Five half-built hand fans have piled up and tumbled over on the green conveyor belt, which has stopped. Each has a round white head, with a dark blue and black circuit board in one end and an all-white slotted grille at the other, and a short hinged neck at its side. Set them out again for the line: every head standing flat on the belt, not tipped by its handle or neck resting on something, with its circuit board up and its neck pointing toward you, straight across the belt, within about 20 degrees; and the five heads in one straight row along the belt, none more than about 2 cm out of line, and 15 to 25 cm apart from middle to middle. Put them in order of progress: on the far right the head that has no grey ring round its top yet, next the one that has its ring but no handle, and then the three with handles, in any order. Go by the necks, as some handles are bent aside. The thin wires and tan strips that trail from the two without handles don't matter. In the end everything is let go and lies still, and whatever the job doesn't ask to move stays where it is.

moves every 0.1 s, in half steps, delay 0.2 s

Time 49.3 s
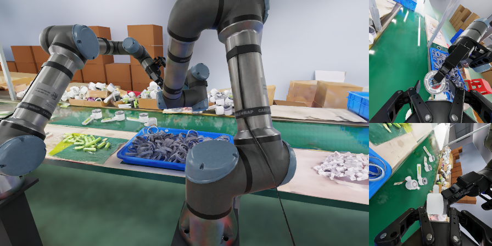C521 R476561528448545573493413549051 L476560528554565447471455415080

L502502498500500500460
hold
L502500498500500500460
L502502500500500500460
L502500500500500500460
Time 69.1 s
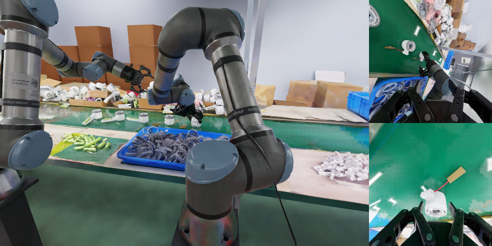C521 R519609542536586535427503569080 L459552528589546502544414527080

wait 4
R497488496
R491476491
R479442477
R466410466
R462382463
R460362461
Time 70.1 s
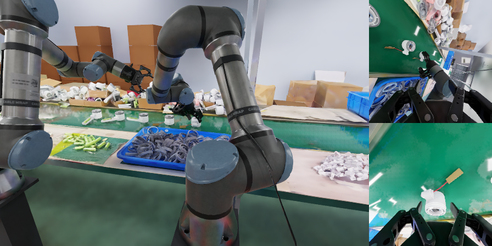C521 R516604540536586535427503569080 L459552528589546502544414527080

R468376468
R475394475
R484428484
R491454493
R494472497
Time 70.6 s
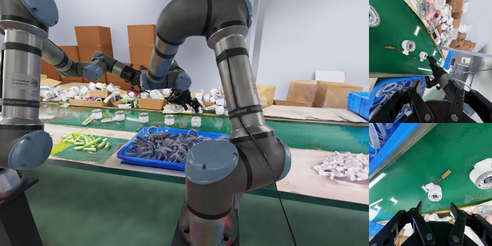C521 R512589535537586535427503569080 L459552528589546502544414527080

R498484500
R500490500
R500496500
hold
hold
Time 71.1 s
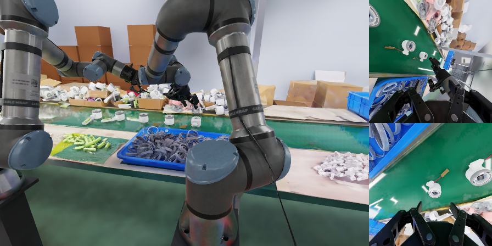C521 R511585535536586535427503569080 L459552528589546502544414527080

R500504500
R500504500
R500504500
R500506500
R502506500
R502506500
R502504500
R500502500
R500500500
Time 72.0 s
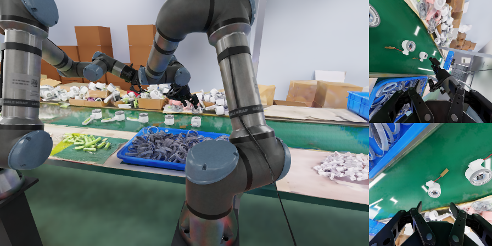C521 R511585535536586535427503569080 L459552528589546502544414527080

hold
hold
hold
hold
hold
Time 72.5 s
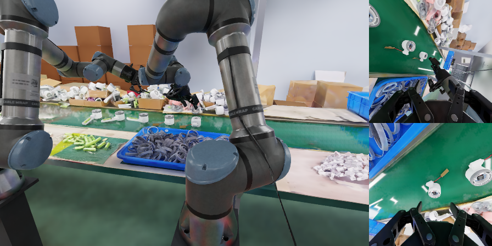C521 R511585535536586535427503569080 L459552528589546502544414527080

hold
hold
hold
hold
hold
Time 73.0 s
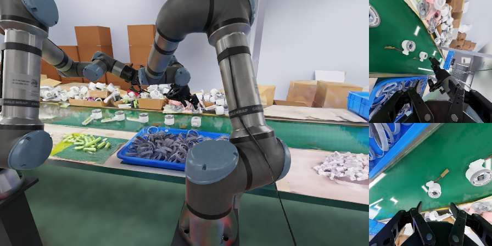C521 R511585535536586535427503569080 L459552528589546502544414527080

hold
hold
hold
hold
hold
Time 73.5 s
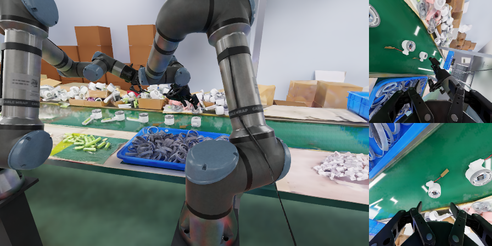C521 R511585535536586535427503569080 L459552528589546502544414527080

done
